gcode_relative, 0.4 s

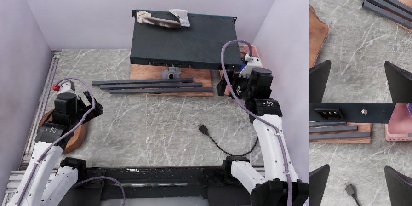R 300 -299 249, 86 8 -50, 2 -99 -13, 88. L 226 256 191, 80 -6 -59, 22 -90 39, 88. Camera -210 21 958, 52 -2 -85, -2 -100 2

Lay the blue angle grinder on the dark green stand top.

T1 G91 G1 X7.6 Y-71.1 Z-9.7 A-3.1 B5.0 C0.3 S88.4
